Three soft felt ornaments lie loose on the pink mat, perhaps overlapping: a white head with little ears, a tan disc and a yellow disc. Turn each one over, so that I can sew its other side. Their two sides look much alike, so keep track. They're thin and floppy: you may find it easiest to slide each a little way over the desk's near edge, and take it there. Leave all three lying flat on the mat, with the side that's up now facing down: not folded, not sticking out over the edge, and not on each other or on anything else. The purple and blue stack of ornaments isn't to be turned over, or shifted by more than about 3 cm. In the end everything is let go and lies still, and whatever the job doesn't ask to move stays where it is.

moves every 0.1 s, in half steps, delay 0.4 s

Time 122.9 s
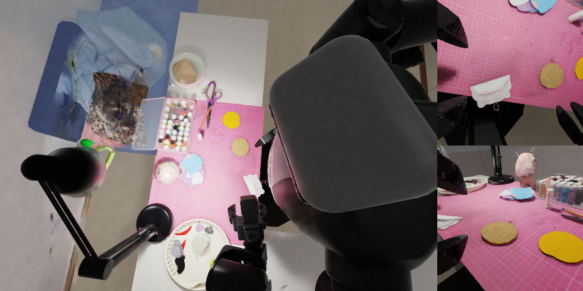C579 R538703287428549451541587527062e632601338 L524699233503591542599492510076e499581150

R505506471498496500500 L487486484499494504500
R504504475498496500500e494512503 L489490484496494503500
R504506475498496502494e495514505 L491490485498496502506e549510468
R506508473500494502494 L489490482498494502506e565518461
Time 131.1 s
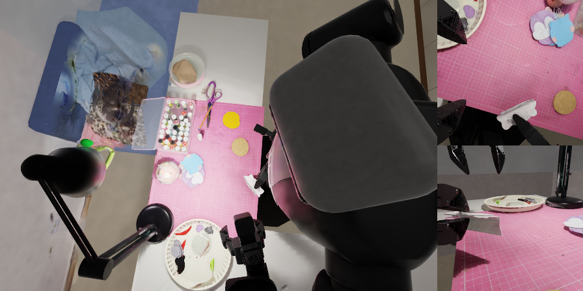C579 R535704246450532420517595527009e611629351 L517691218492594533597500523084e538591130

R478492500506498499492
R474500500512496496492
R463494498512498496492
R463492498510498496492
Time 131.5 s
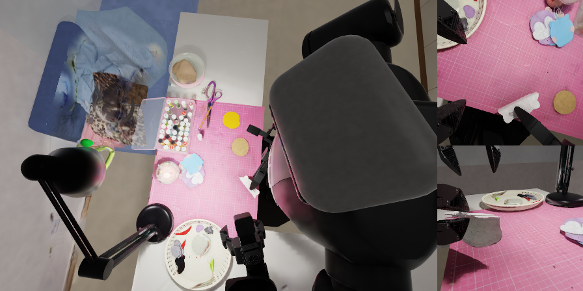C579 R530702246453539421520592534009e610630351 L517691218492594533597500523084e538591130

R465492496510498496492
R463494498510500498492
R465492496510498498492
R467494495510498496492
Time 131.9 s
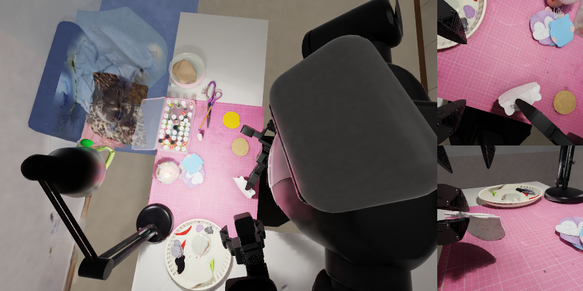C579 R526702245457547423523588541009e607633351 L517691218492594533597500523084e538591130

R463490496510498496492e482526479
R467492495512498496492
R461492498510500498492
R465494496510498496492
